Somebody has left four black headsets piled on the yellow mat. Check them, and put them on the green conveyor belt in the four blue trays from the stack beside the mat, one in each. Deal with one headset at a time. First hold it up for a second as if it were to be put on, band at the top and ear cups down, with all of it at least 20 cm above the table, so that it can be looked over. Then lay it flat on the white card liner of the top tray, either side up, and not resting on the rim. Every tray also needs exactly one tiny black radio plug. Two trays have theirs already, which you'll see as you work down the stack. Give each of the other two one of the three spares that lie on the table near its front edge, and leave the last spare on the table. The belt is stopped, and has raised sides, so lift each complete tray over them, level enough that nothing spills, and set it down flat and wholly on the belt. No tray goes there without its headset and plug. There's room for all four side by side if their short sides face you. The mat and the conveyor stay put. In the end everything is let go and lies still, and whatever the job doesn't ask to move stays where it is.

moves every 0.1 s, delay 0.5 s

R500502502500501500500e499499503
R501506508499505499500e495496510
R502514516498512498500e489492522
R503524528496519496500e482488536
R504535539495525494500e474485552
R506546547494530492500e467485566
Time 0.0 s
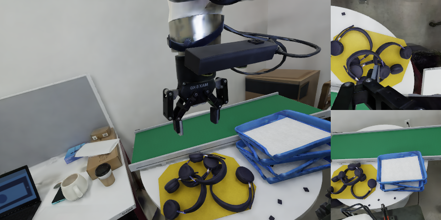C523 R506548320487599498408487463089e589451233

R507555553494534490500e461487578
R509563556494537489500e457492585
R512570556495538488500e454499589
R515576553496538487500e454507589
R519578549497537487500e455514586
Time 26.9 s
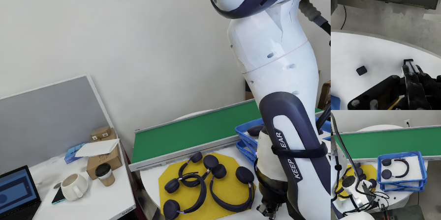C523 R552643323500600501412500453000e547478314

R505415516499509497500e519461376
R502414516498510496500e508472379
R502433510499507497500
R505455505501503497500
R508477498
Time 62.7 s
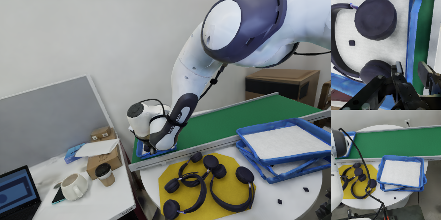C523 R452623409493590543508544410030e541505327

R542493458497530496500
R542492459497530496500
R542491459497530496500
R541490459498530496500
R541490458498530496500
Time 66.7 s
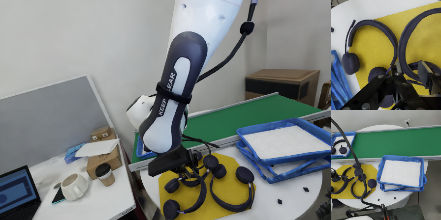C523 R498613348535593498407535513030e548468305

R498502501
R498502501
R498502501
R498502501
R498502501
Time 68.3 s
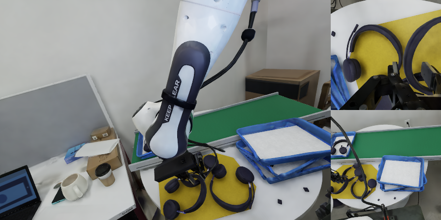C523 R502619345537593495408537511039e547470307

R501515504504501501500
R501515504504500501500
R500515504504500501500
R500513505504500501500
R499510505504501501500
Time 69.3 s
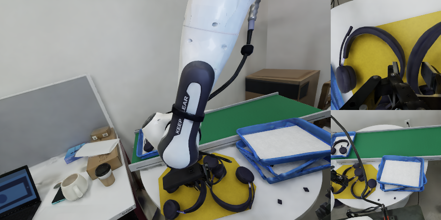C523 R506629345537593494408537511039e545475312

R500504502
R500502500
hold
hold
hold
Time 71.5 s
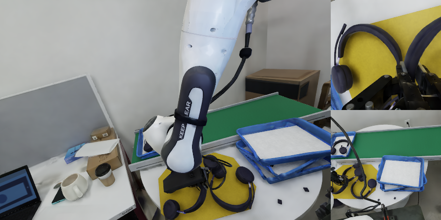C523 R505632346536593497408536513017e544476312

hold
hold
R503477501500500499490
R506455502500500498490
R518438504501500493490
R530428506501500488490
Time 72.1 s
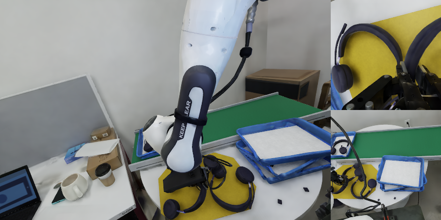C523 R505631346536593497408536513017e544476312

R543429507501500482490
R551434507501500479490
R556440508502499477490
R559445510502499476490
R560446512502498475490
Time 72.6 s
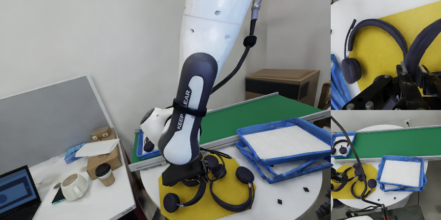C523 R507622349539592499409538514017e547471308

R559446513502498474490
R556445511500498474490
R554444508498499473490
R551443505495499473490
R549443503493500473490
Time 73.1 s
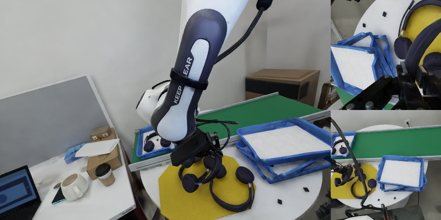C523 R527599353562579503422560518017e552461298

R546442502491501473490
R544442502491501473490
R543442502490501473490
R542442502490502473490
R543442501489502473490
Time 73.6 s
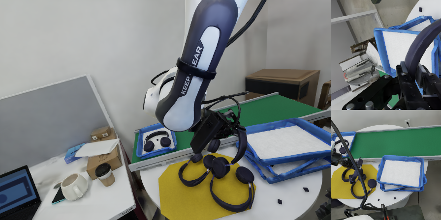C523 R550580356584554503446582520017e554458294

R543442500489502473490
R529459500491502480490
R514475500493501488490
R502487500495500494490
R496491501496500497490
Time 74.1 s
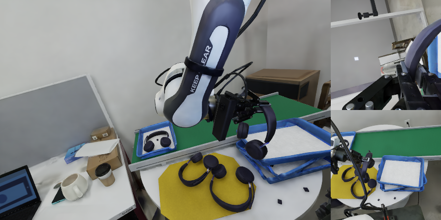C523 R569559356597523498478597514017e554458294

R495492502496500498490
R495493502496500498490
R495494503497500499490
R496496503
R497498503
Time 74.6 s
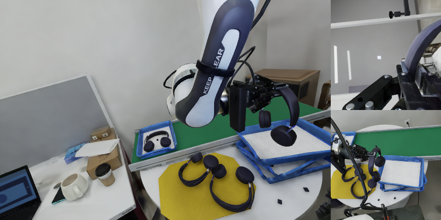C523 R580549355600504495497600509017e555458295

R499499502
hold
hold
hold
hold
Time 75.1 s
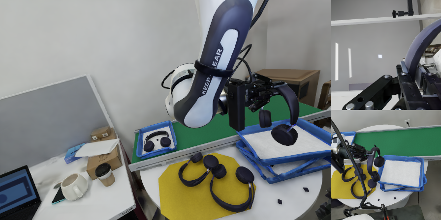C523 R578547355600502496498600506017e555458294

R500502500
R500502500
R500502500
hold
R500502500
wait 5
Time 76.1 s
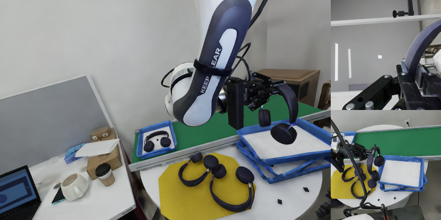C523 R578546356600502495498600506017e555458294

hold
hold
hold
hold
hold
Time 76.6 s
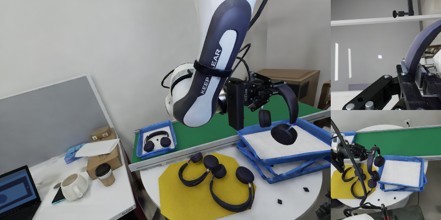C523 R578547356600502495498600505017e555458295

R507511505498501508490
R513521510496502516490
R520530514494503523490
R525531515492505527490
R526530514492505530490
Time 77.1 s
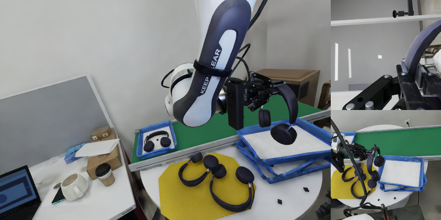C523 R578547356600502495498600505017e555458295

R524528513492504531490
R522528513492503531490
R521528511492502531490
R520530510493502531490
R520531509494502530490
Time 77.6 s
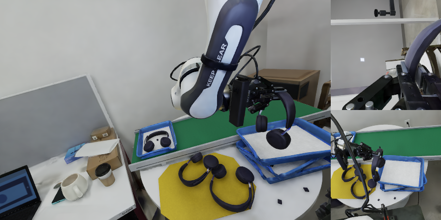C523 R583556361598520492480598501017e558457295

R519532508496501530490
R518532508497501530490
R517532507500500530490
R516531506502500530490
R515531505505500530490
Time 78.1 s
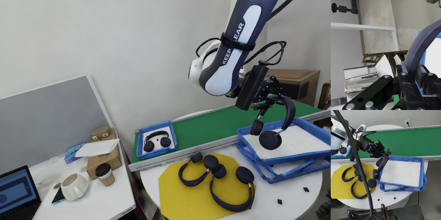C523 R592568368584552483447585495017e567455294

R515531504506501530490
R514530504507501530490
R514530504508501529490
R513531506508501529490
R513533507508501528490
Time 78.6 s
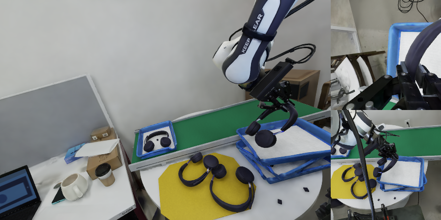C523 R601581374560577479421561496016e574455296

R512538508508501527490
R512542509508500524490
R509547509507500521490
R506548509506500518490
R502539509505500513490
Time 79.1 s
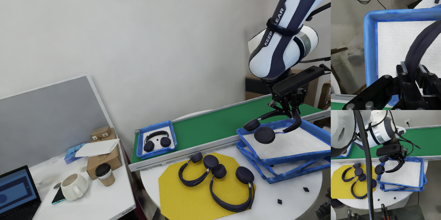C523 R608593377528595484404529503016e582455297

R500534510504499508490
R498529509504499505490
R495525508503499503490
R495521507503499503490
R496517506503500502490
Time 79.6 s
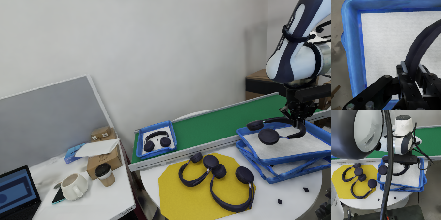C523 R613608378500600490400501506016e590460304

R498514506503500502490
R499511505503500502490
R499510505503500502490
R498510505503500502490
R498510504503500502490
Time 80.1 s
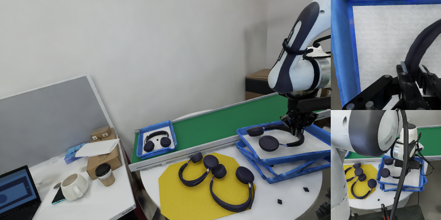C523 R613619379496600491400496506016e595466311

R497508504
R497505504
R497503504
R497502504
R497502504
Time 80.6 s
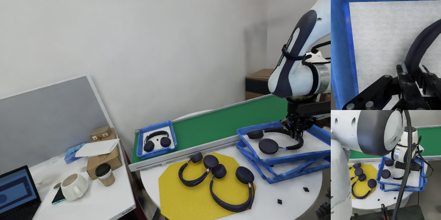C523 R614623380495600492400496506016e596469313

R498502502
hold
hold
hold
hold
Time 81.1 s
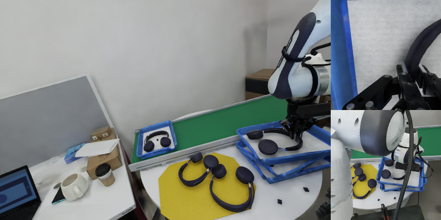C523 R613624380494600493400495506016e596470314

hold
hold
hold
hold
hold
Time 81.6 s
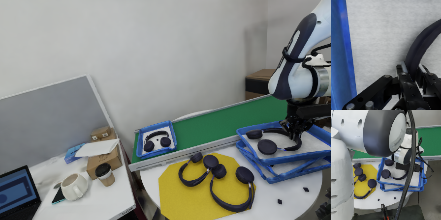C523 R613625381493600494400494506016e597470314

hold
R500499499499500500516
R500498499499500500516
R500498499499500500516
R500498499499500500508
R501480500
R502463501
R496450495499501499500
R489442489500503499500
R477454476500505499500
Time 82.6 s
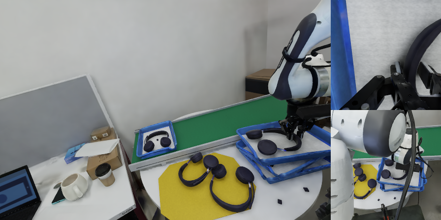C523 R613625381493600494400494506033e597470314

R467468466499508499500
R464482462499509499500
R463492461499510499500
R464497463501511498500
R464499464502511498500
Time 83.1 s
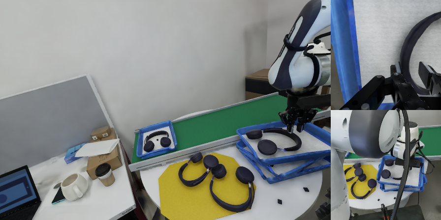C523 R613615382494600495400494506032e595465309

R471499472502509498500
R471498472502509498500
R470498472502510498500
R466499470503511498500
R471498475503509498500
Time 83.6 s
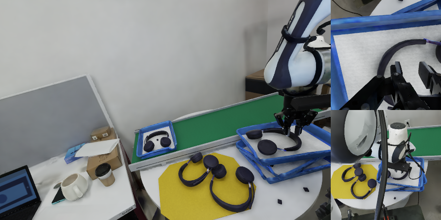C523 R600609370494600495401495515032e588457298

R470498474502509498500
R469498473502510498500
R466498471503511498500
R472498476503509498500
R472503475503509498500
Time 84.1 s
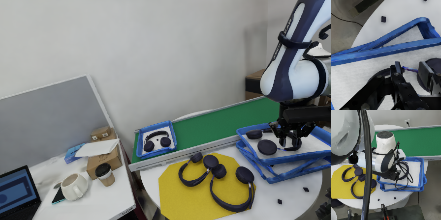C523 R589610359495600496403496523032e584454293

R473507474502510498500
R473511475502509498500
R475520475502509498500
R478528477502509498500
R484532481502508498500
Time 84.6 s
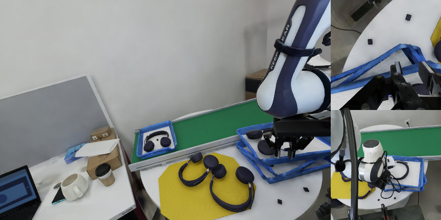C523 R578612348496600497405497532032e580452289

R490537486501507498500
R495536492500505499500
R499534497500504499500
R501530500500504499500
R500526503500504499500
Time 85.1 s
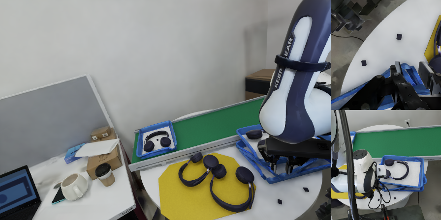C523 R569617338498600500409498541032e576452291

R499523504500503499500
R498520505500503499500
R498518505501503499500
R498517505501503500500
R499517504501503500500
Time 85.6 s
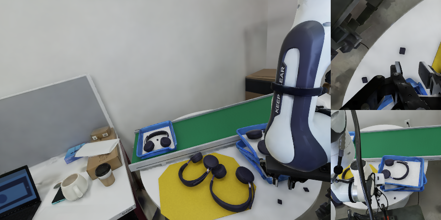C523 R567626333499600500411499545032e573458301

R499515504500503500500
R499512505500503500500
R499509506
R498507507
R498506506
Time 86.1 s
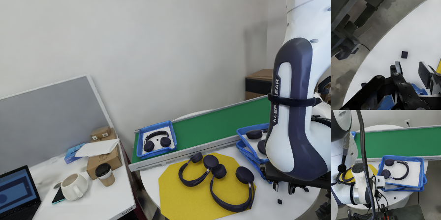C523 R568631332500600500411500546032e571463308

R499506505
R499505503
R499503501
hold
hold
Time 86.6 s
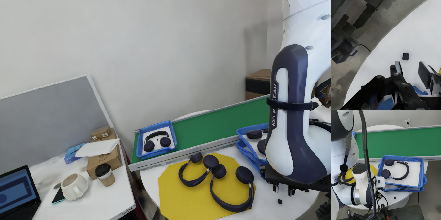C523 R568633333500600500412500547032e570465311

hold
hold
hold
hold
hold
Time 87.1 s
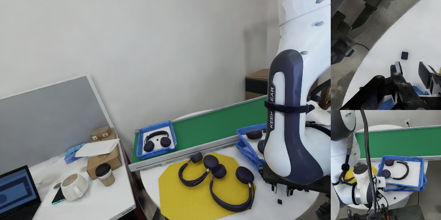C523 R567635334500600500413500549032e570467313

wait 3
R500508499
R500516499
R500522499
R500522499
R499524500
R499523501
R499521501
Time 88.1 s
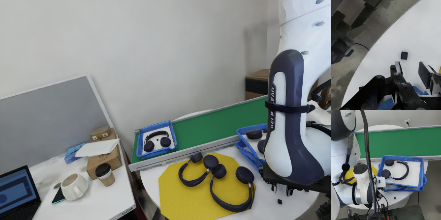C523 R567635334499600500413499548032e570467313

R499520501
R499519501
R499518501
R499518501
R499515500
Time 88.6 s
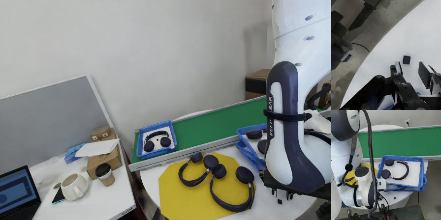C523 R567640333499600500412499548032e569472318

R498513500
R498510500
R498508500
R498507501
R498506500
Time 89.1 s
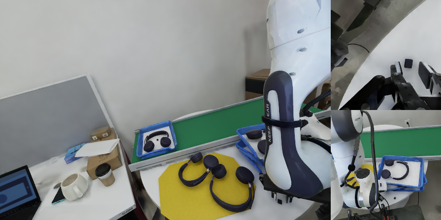C523 R568644333500600500412499548032e568476322

R498506500
R499504500
R499503500
hold
hold
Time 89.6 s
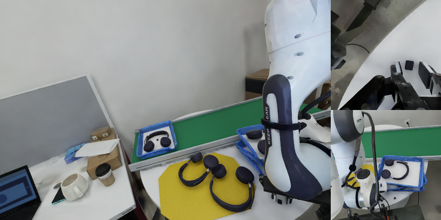C523 R568645334500600500412500548032e568478323

hold
hold
hold
hold
hold
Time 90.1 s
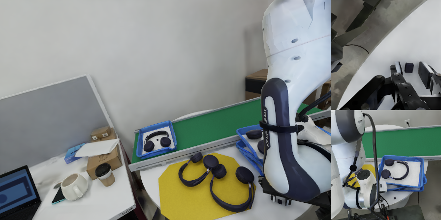C523 R567647334500600500412500548032e568480324

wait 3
R501498500500500500468
R501498500500500500468
R501498500500500500471
R500498500500500500481
R500498500500500500489
R500498500500500500489
